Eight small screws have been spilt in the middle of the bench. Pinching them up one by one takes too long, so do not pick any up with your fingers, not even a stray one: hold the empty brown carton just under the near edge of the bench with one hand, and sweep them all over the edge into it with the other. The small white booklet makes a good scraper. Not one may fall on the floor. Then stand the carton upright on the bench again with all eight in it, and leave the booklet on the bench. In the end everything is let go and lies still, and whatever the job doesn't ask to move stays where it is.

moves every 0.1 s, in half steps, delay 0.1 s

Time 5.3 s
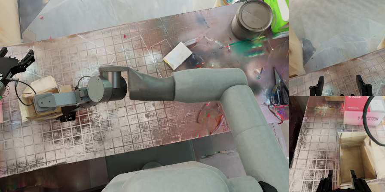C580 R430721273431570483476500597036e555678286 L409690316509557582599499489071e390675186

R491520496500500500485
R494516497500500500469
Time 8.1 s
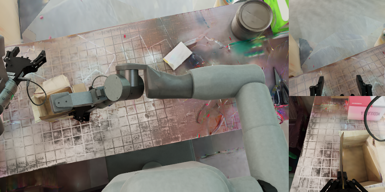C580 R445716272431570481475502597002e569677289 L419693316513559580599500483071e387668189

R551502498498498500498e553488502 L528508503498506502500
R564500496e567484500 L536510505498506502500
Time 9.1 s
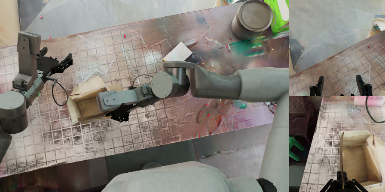C580 R472715271431568476471504596002e599671284 L436699318519564575596502473071e387672200

R577504500 L574520506496512501500
R577504500498498500498 L576518506496514501500
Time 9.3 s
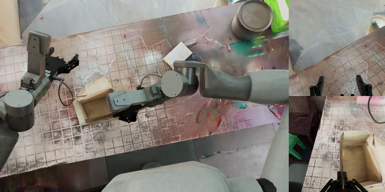C580 R480716271431568475471505595002e605669281 L443702318521565573595503470071e389677204

R578502498 L576518508496514501500e512516555
R577504500 L574520508496512501500e510506555
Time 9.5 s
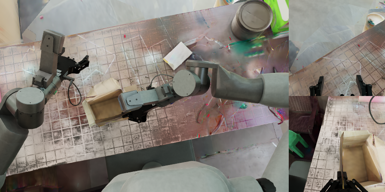C580 R487715271431567474469505595002e612667277 L450704319525567570594502465071e390679209

R576502498498500500498 L572518507495512503500
R576502498496498499498 L574520506493514503500
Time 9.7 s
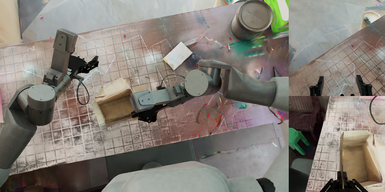C580 R494715270431567473469506595002e619664272 L457706319526568568592503462071e392681215

R575502500 L574520506496514501500e520510557
R575502500498500500498 L572520506496512501500e516500556
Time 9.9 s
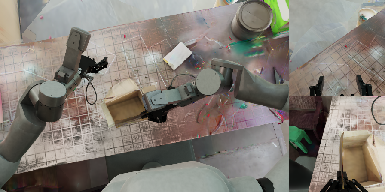C580 R502715270431567472468507594002e624661267 L464708320529570566590502457071e394683220

R578502498498498500498 L570520505495512503500
R580504499 L572520507495512503500
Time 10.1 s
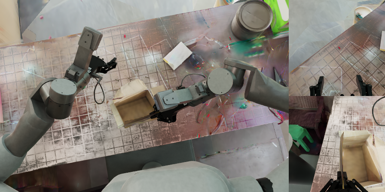C580 R509715270431566470467507594002e629658261 L471710320531571563589503454071e397684225

R549504499 L546512505496508501500
R549504499496500499498 L546512505496508501500e507480540
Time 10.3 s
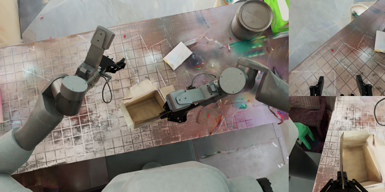C580 R515715271431566471467507594002e632656257 L477712320533572561587502451071e399684229

R562502493 L554518506495508503500e509476549
R579504501 L566520506497512506500
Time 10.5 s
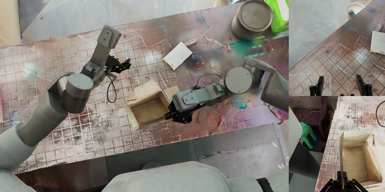C580 R521714270431565469465508593002e635654252 L481714321533574559586502448071e401683234

R553504500498500498498 L546512505498508502500
R551504498496500499498 L546514503498508502500
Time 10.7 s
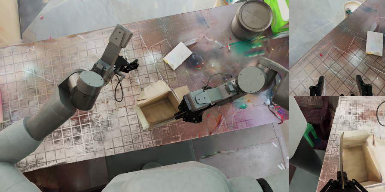C580 R527715270431566469465509593002e637652247 L487715321535574557584502445071e403683238

R564502496 L554518506495510503500e520478546
R580506499496500497498 L571522503493512503500e526470558
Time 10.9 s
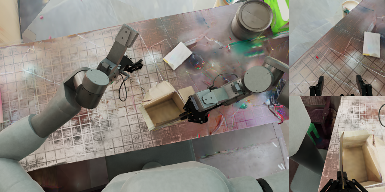C580 R532714269431565467464509593002e638650243 L493717321537576554582501443071e405682242

R551506499 L541510508497508504500
R548504493496500499498 L544512504498508502500
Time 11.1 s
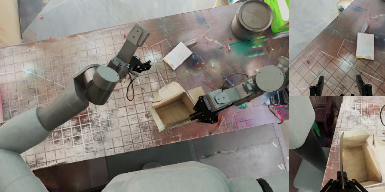C580 R538714269432565467464510593002e640648239 L498719322537577552580502440071e408681246

R563502481 L556518506497510504500
R577504482496500499498 L571522503495512503500e541480551
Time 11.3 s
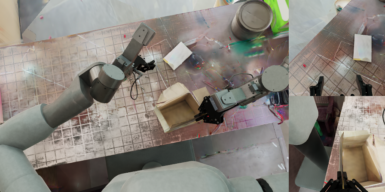C580 R544714267432564465462510592002e640646234 L503720323538578550578502438071e411680249

R549504487 L546514503496508501500e521468539
R543504478496500499498 L541512508497508504500
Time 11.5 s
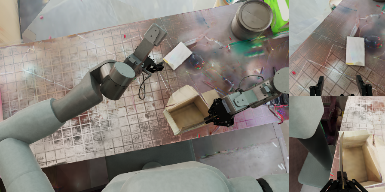C580 R549714266432564464462511592002e641644230 L508722323540579547576501435071e414678253

R552502461494496501498 L555518508497510504500
R559504458492498500498 L566520504495512503500
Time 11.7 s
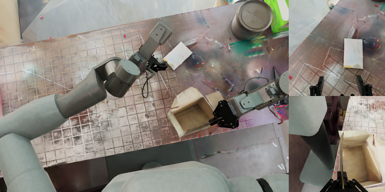C580 R554714263432563462460512591002e641642226 L514724323540579545574501433071e418677257

R540504473 L542514502496506501500e529474532
R528502471496500499498 L528508503498504502500e516468525
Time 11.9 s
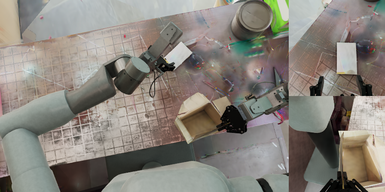C580 R559714260432562461460513591002e641640223 L519726323542580542572499431071e421676260

R522502468 L517506505
R520502467496498499498e497470483 L520504504500504502500
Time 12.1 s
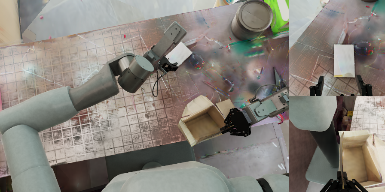C580 R561714257433562460459513590002e641639220 L521726324541581542571500430071e423674261

R516502470e496470491 L516504501
R513502476 L512504502e508478514
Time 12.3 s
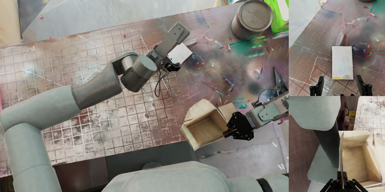C580 R562714255433562459458514590002e641636219 L522726324541581541570500429071e424673262

R512502480496498499498 L510504502500502500500e506474513
R509500483 L507502503
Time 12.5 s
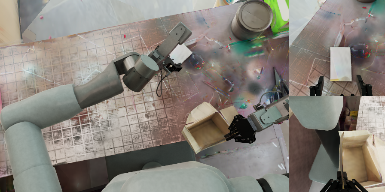C580 R563714253433561458458515589002e640635218 L523727324542581541570500429071e424672263

R509502485 L507502503
R509502483e496476499 L510502502500502502500
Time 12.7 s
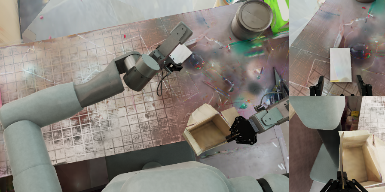C580 R564714252433561458457515589002e640634217 L524727324542581541570500428071e425671264

R510502481496500501498e495474503 L510502502e508484510
R507502487 L506500501e504480509
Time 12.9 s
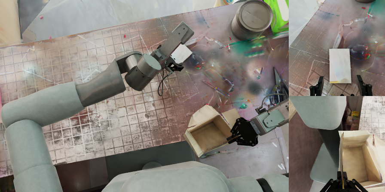C580 R565714250433561457457515589002e640632217 L525728324542582540570500428071e426670265

R505502495
hold
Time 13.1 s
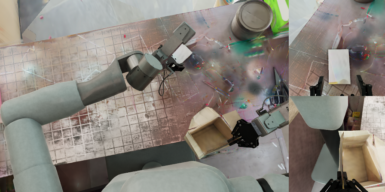C580 R565714250433560457457516589002e640631218 L525727324541582540569500428071e426668265

hold
hold
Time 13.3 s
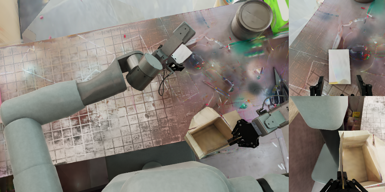C580 R565714250433560457457516589002e639631217 L525728324541582540569500428071e426668266

R508500479498498500498 L507510505
R513500462 L512520510
R519502443496496501498 L519534516
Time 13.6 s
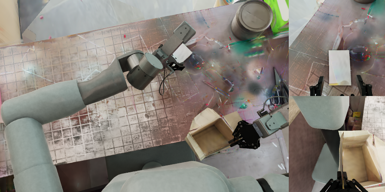C580 R567714247433560456456516588002e639629216 L526729326542581541569500428071e428669266

R523502433494496501498 L521542518
R524506427492496500498e483448491 L519542516
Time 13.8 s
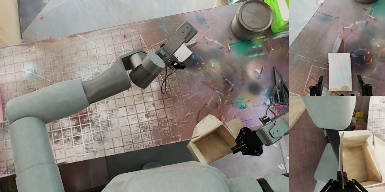C580 R569714240434559454454517587002e638626213 L529733328542581541569500428071e430670267

R522508427492496500498e482446501 L518538514
R523524431492496499498 L513530508
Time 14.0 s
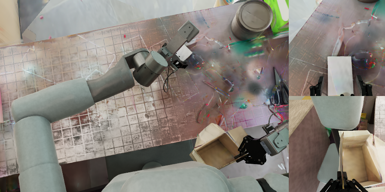C580 R571715234434558452453518586002e636621212 L530736329542581541569500428071e433671267

R520536439494496501498 L509522506
R512552456494498501498 L504512503
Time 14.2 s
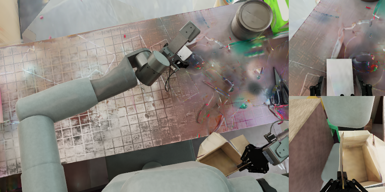C580 R573719228435557450451519585002e636620213 L531738330542582540569500428071e434671267

R508562471e513526547 L502506500
R501568484e516536556 L502504500498500500460
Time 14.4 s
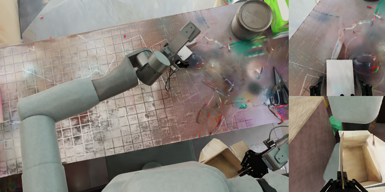C580 R574725226435557450451519585002e637622217 L531739330541582540569500428071e435671268

R503570486 L502504498498500500460
R500570492 L498504498500500500460
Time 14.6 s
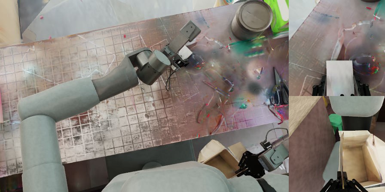C580 R574732225435557450451520585002e639626222 L532738331542581540569500428059e435671268

R499570494 L498504498500500500460
R499572496 L481484492500498502460
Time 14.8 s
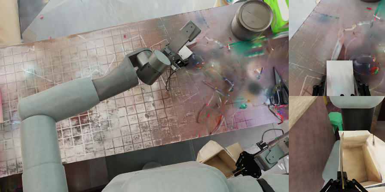C580 R574739225435557450451520585002e640632226 L532738331542581540569500428059e434671267

R499572494 L464464487500494502460
R493560497 L445466490502488500490
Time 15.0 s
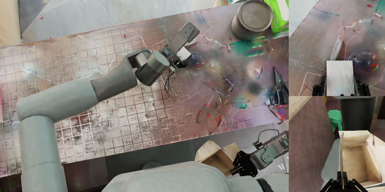C580 R574746225435557450452520585002e640637230 L528737328540583540571500429059e431671267

R486550501500502500498 L437480488502486498490
R485542503502504500498 L436494484502486498490
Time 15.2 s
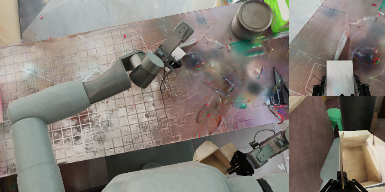C580 R573751226435557450452520586002e641642233 L521735327538582543574501433059e426671264

R476528510504508499498 L436496482502486500490
R464516516506510499498 L434496481502486500490
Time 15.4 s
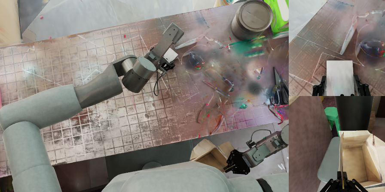C580 R571755227434558453455519587002e640644234 L515735325535582545578501437059e421672261

R460508517506510499498 L438496484502486500490e454520461
R458502517506512499498 L436496484502484500490e455520459
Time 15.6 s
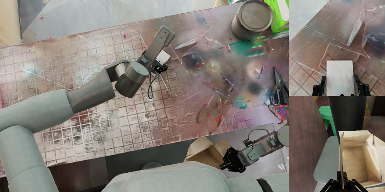C580 R567756229432560457458516589002e640645235 L508735324532582547581503441059e417673258

R454500518508512500498 L435498480500484498490
R456498516508512500498 L436496482500486498490
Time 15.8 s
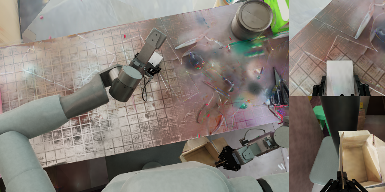C580 R563756231430562463463514592002e640645235 L501735321529582549584502445059e412675254

R457498514506512499498 L434496483502486500490
R455498512506512499498 L432496485502484500490
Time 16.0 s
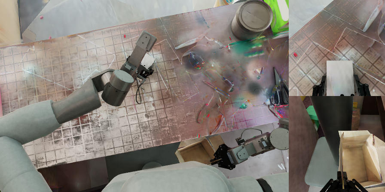C580 R559756234429563468468512594002e640645235 L495735320527582550586503450059e408674250

R457498510508510500499 L434498483502486500490
R458496506506508501498 L434496483502486500490e462506452
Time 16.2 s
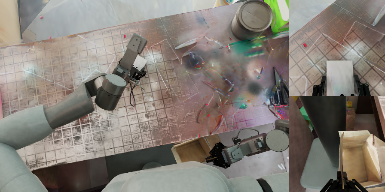C580 R555756236428564473472508596002e640645235 L488735318524582552589503454059e404674246

R458496504506510501499 L430496483502484500490e463506448
R459498502506510499499 L434498483502484500490
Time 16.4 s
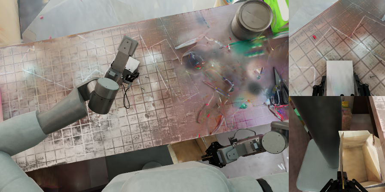C580 R551756237427565478475506597002e640646235 L481735316521582553591504459059e400675241

R462498499504508499499 L437498486502486500490
R466498498504506501498 L443496487502488500490
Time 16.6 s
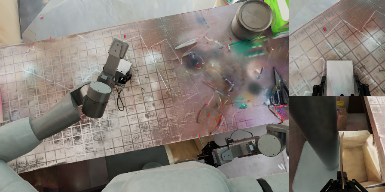C580 R547756238427566481479504598002e640647236 L475736314518582554593504463059e397674237

R470498496504506501499 L449496488502488500490
R476498496502506500499 L459496490502490500490
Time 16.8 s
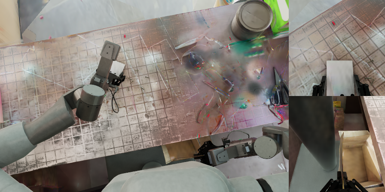C580 R545756238427566484481502598002e640648236 L470736313515582555594504467059e395673234

R483498495 L472496495502494500490
R489498496500502500499 L478494498
